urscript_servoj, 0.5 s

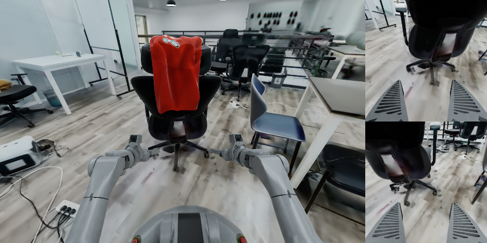R joints -69 -4 0 -108 4 -55 7, 509 -203 583, 80 13 -59, 11 -99 -6, 119. L joints 69 5 -1 -109 -3 56 -7, 507 221 587, 80 -11 -59, -10 -99 4, 119. Base. Head 0 33. Camera -120 23 1179, 84 0 -54, -1 -100 -1
servoj([-1.2104, -0.0716, -0.0005, -1.8917, 0.0613, -0.9633, 0.1176]) # right
rq_move(3) # right
servoj([1.2107, 0.0856, -0.0211, -1.9097, -0.0570, 0.9841, -0.1291]) # left
rq_move(3) # left
set_base([0.000, 0.000, 0.0000])
set_head([0.0000, 0.5762])

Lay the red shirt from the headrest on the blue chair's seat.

servoj([-1.2559, -0.2774, 0.1140, -2.0839, 0.2108, -0.9581, 0.4520]) # right
servoj([1.3096, 0.3103, -0.2169, -2.1012, -0.2220, 0.9359, -0.4875]) # left
